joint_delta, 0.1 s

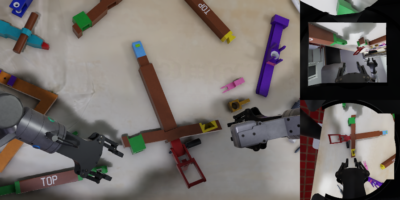R joints 96 67 -110 -126 28 31 50, 297 -128 123, 3 39 -92, 96 26 14, 24. L joints -103 75 137 -111 138 24 55, 218 143 111, -29 -78 -56, 91 -41 10, 46. Camera 178 198 848, 24 -18 -96, 1 -98 18

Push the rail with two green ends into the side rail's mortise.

R500500500500500500500501 L570649413461530450533501
